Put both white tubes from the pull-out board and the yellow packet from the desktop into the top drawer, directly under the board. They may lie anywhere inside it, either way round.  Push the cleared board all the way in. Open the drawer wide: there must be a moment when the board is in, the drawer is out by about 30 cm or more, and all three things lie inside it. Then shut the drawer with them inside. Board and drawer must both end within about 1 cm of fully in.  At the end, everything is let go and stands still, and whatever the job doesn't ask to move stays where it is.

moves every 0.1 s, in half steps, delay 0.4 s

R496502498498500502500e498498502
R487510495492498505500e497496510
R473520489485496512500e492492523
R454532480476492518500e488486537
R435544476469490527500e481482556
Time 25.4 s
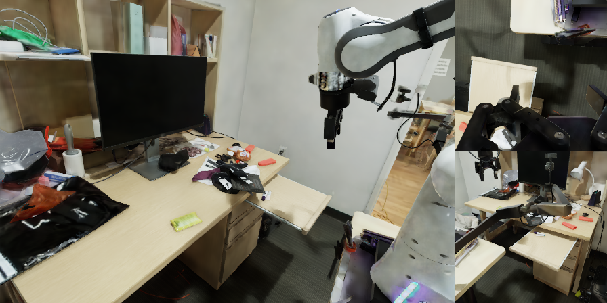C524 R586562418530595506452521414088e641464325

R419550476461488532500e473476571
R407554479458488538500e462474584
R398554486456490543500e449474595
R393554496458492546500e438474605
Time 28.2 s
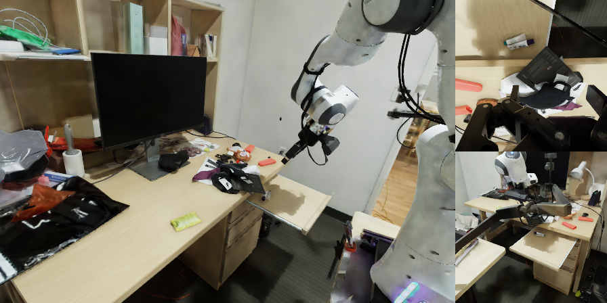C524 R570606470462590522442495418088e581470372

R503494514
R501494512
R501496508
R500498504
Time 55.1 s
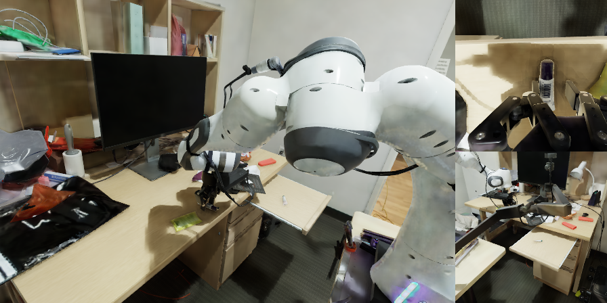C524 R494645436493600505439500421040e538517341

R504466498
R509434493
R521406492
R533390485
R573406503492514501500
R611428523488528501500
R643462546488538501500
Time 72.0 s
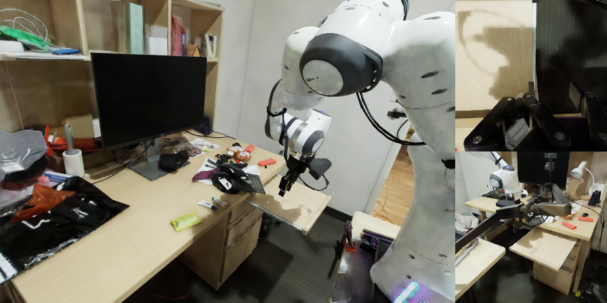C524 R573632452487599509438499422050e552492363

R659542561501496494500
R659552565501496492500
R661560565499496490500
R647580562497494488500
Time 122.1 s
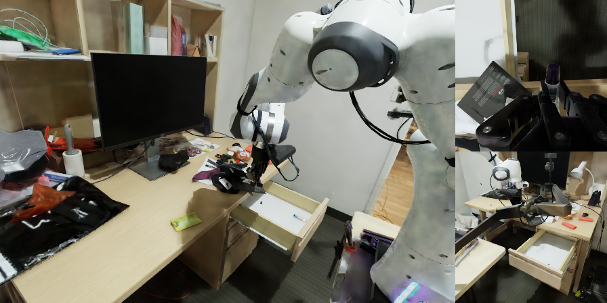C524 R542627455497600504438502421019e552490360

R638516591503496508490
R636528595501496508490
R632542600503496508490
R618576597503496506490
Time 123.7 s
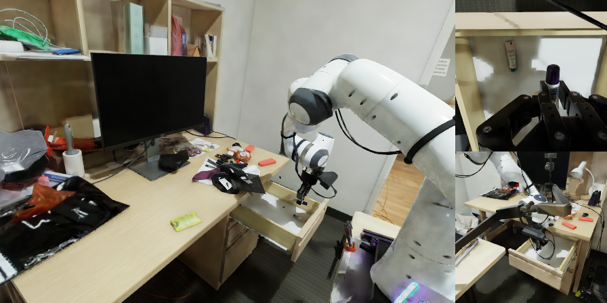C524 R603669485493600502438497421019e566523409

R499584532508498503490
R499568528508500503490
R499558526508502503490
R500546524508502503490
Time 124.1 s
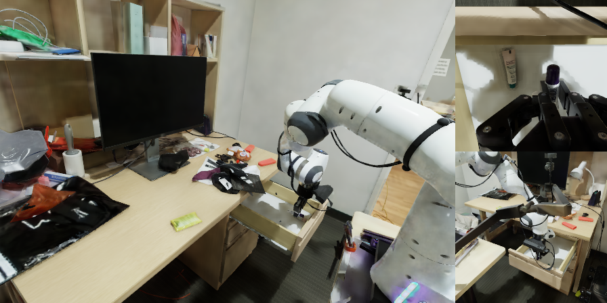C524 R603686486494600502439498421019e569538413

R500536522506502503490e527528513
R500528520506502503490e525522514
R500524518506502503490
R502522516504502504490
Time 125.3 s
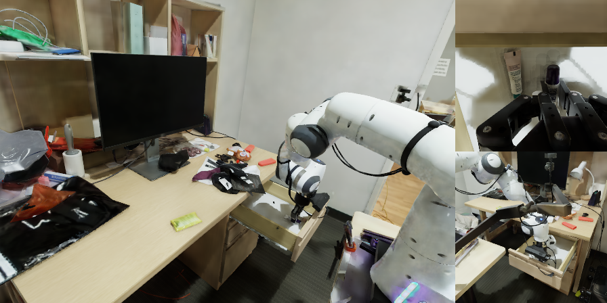C524 R604697489493600504438499421019e574548415

R500496498
R500496498
R500496498
R500496496
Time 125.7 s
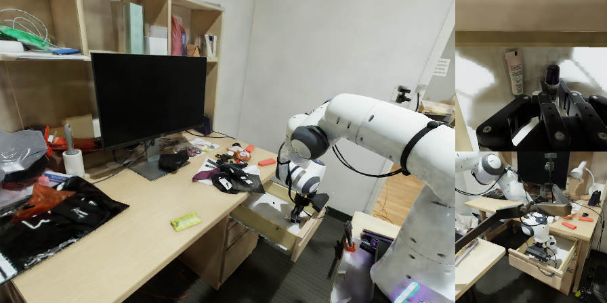C524 R604698490493600505439499421019e574549416

R500496496
R500496496
R500496496500500500517
R500496496500500500517
R502496496500500498517
R502496496500500498510
R502496498
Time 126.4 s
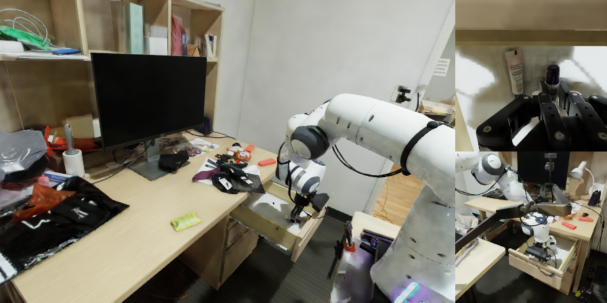C524 R603698490493600505439499421019e574549416

R500496498
R502496500
R502496502
hold
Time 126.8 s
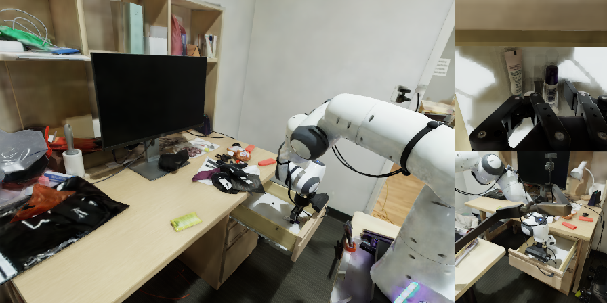C524 R603698489493600505439500421036e574549415

hold
hold
hold
R498458498
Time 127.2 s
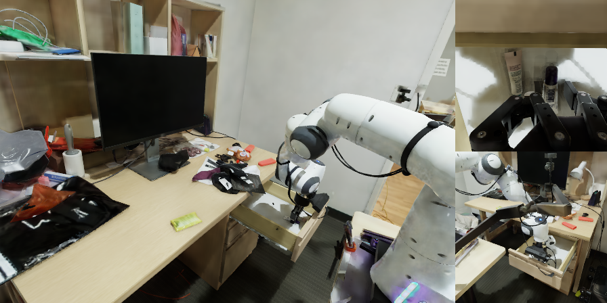C524 R604698489494600505439500421036e573549415

R498416498
R498378498
R493354495
R490344485496498504500
R490344479494498505500
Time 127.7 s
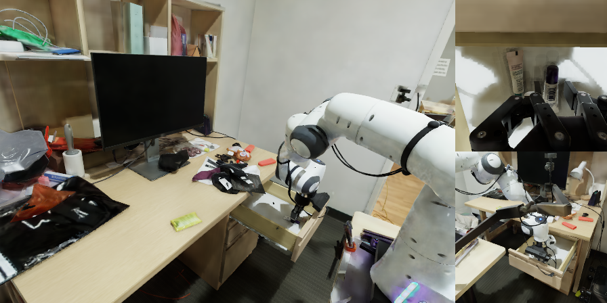C524 R604697490494600505439500421036e573548415

R491348475492498505500
R493350475492498505500
R487352471492500505500
R479354468494500505500
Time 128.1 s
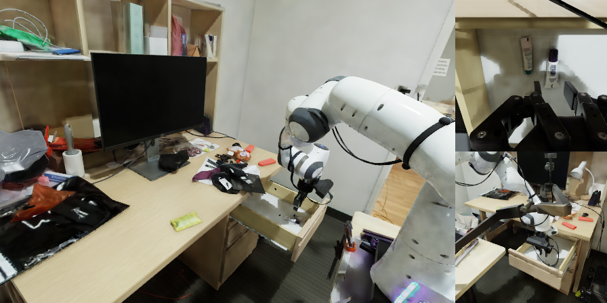C524 R604677493495600508439504421036e569533413

R451364451494486503507
R423374435494470501507
R393400414494456499514
R374420402494444499508
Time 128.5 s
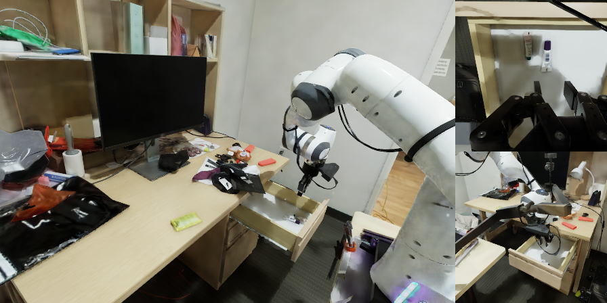C524 R604655492495600508440503420036e567516407

R367438394496438496516
R369444398498436496508
R374448404499436494516
R375450410502436496508
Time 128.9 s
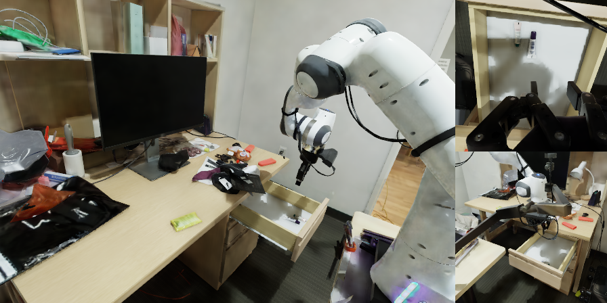C524 R594638485494600506451502413048e564501396

R373454416502438496514
R373458418504440496506
R372462422504448498506
R370468424504456498500
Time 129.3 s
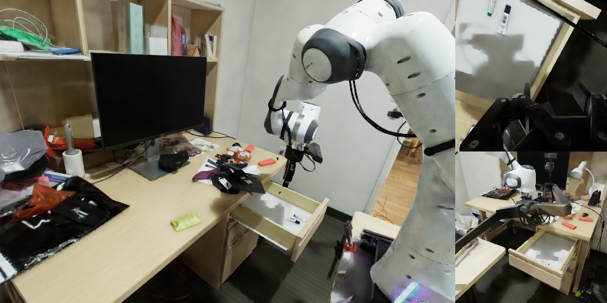C524 R575633471494600502476500403061e560492383

R368474427504462498500
R364480429504466498500
R363486431504470496500
R357492434504470498500
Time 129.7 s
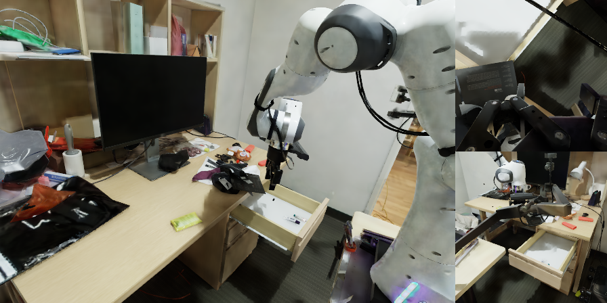C524 R552628455496600500508500400075e559485368

R351494438504470498500
R347496441504470498500
R348498445504470496500
R348502445504472496500
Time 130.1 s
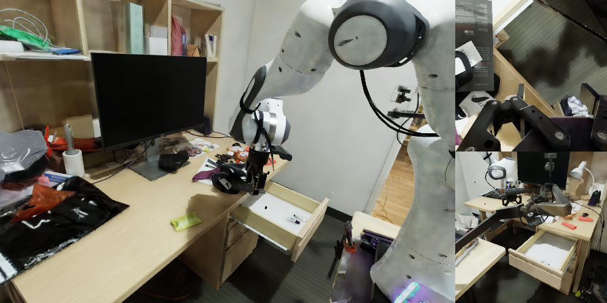C524 R532626441497600499526500404075e558483358

R348508443503472494500
R348514443503470492500e450564459
R348518443503470492500
R348522443503468490500
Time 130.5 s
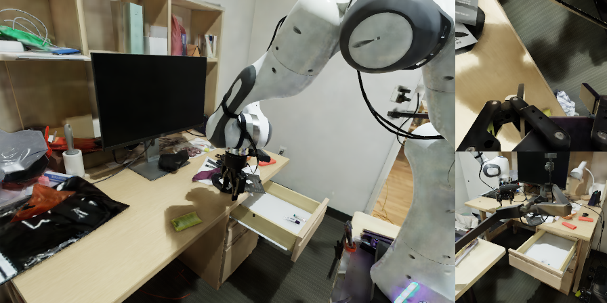C524 R510625428496600499541501409075e556484351

R377536460505476491500
R407548477505484491500
R446544499503492492500
R471532513503496492500
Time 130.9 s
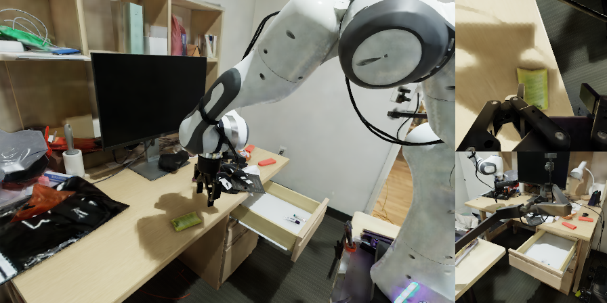C524 R489625416496600498555501417075e552489345

R482520518501500494500
R483510516
R485506514
R485506512
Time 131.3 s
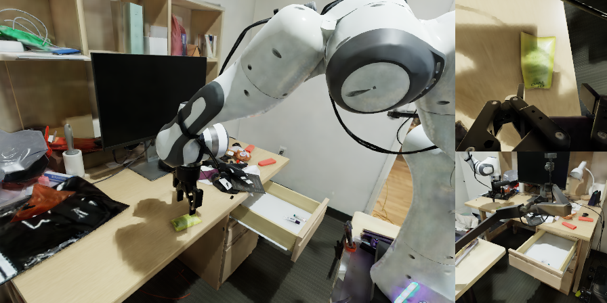C524 R477629410498600500562501422075e548495342

R487506511
R489506507
R492506503
R496504498
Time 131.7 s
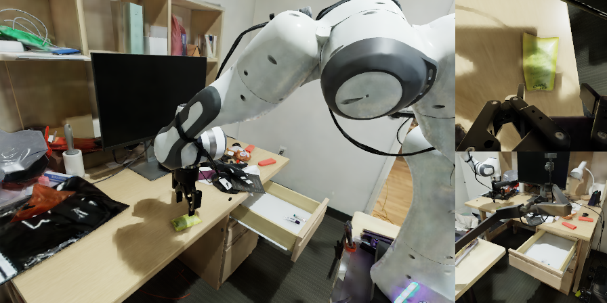C524 R476630411499600500562501422075e546497342

hold
hold
R502496498
R502496500
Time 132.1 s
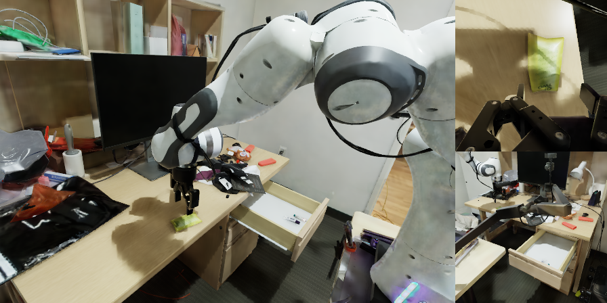C524 R475630412500600500562500422075e545499343

R502496500
R502496500
R502496500
R502496498
R502496498
R506520503
R513542509
R513542511
R512554515
R508558517
R504558516
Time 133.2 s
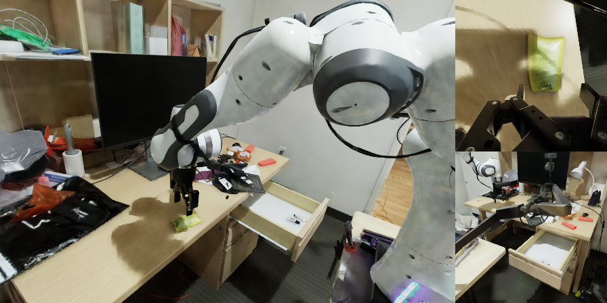C524 R475631412500600500562500422075e545500343

R499548514502496504500
R493544513502496504500
R489538513505496506500
R487536511505496506500
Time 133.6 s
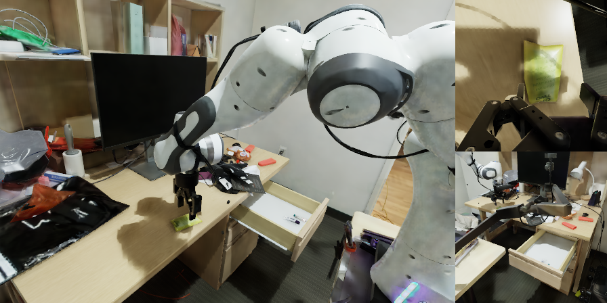C524 R478637413502600498561498421075e544502346

R489530511505498506500
R489532509
R489532511
R489534511
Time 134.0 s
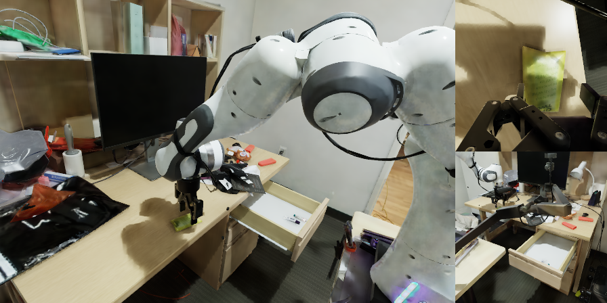C524 R479641413502600498562497421075e543504347

R489534511
R489530511502496504500
R489524511502496504500
R489520511502496504500
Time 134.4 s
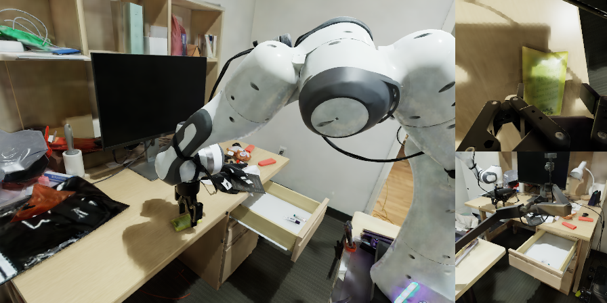C524 R479644413502600499561498421075e542506347

R491516511502498504500
R491516509
R493514509
R495512507
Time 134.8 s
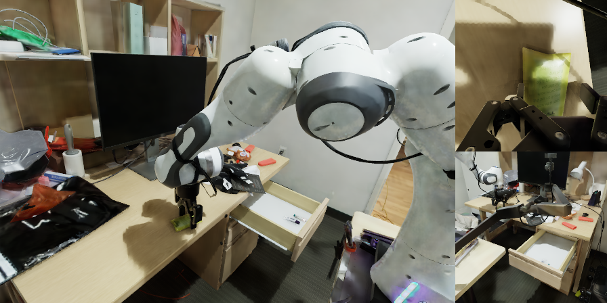C524 R479646413502600499562498421075e541508347

R496506504
hold
hold
hold
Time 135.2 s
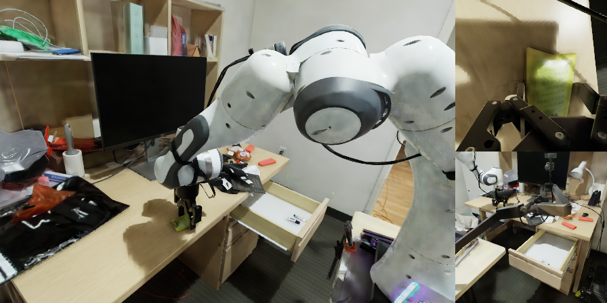C524 R478648414501600499562499422075e540509348

hold
hold
hold
hold
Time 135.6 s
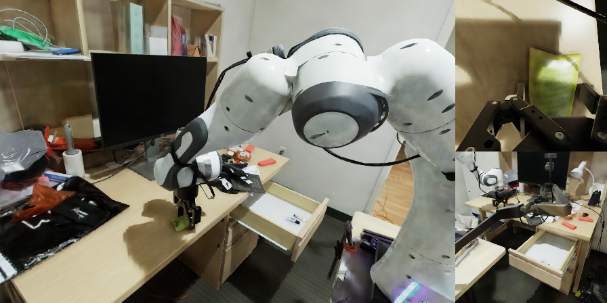C524 R477648415501600500562499422075e540510348

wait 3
R502498498500500500470
R502498498500500500470
R502498500500500500471
R510498497500500500482
R512500497500500500487
R512500497500500500487
R512500497500500500487
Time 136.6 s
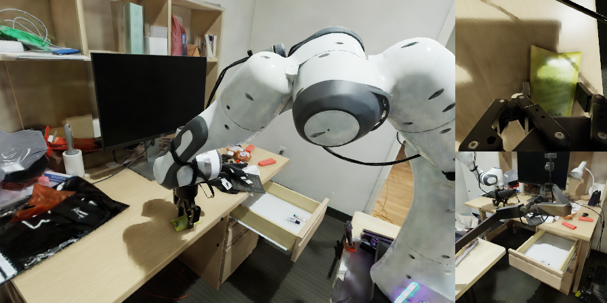C524 R477648415500600500562500422063e540510348

R512500497
R512500497
R512500497
R510500495
R507500493
R505500493
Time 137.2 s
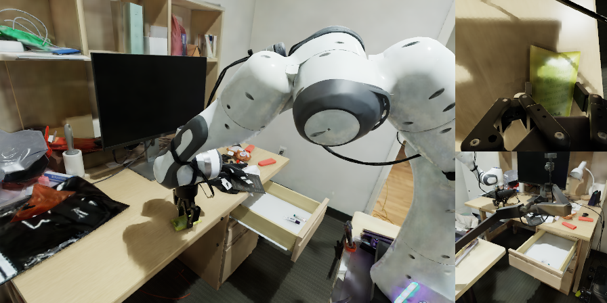C524 R477647415500600500562500422058e540509348

R503500494
R501500494
R499500494
R499500494
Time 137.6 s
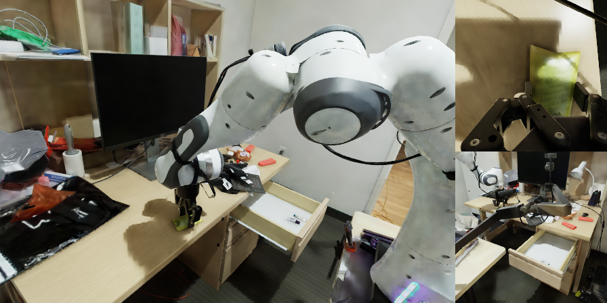C524 R478647415500600500562500422058e541509348

R499500494
R498500496
R498500496
hold
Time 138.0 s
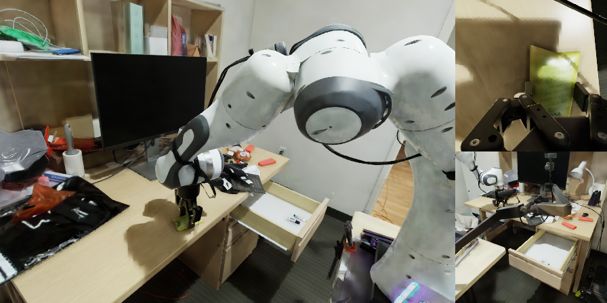C524 R478647415500600500562500422058e541508347

hold
R502466496
R504430496
R510398495
R518372498
R552372513498512496490
R583382526498524496490
R625420550498540496490
R655454567496552496490
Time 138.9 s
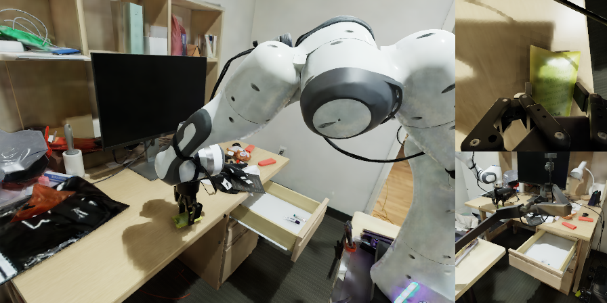C524 R477641414499600501563501423058e543504346

R670482576496558496490
R669494582498560498490
R661498587500560502490
R653496589500560504490
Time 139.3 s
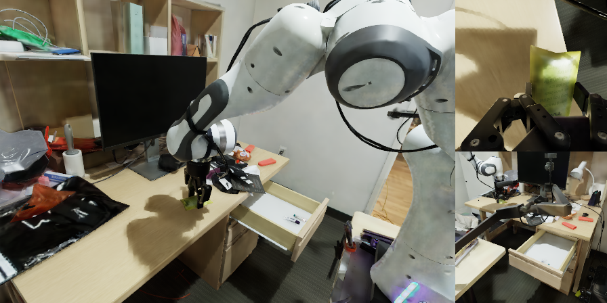C524 R487627419499600501555501416058e549493344

R650494592502562504490
R648492592502562504490
R646492594502562504490
R644492596502562504490
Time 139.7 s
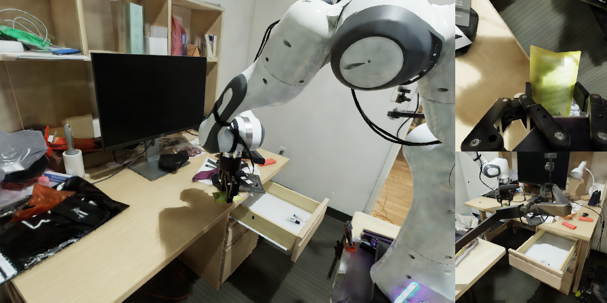C524 R514628430502600499530499405058e552488349

R644494598503562506490
R647494602502562504490
R647498604504560504490
R649500606504560502490
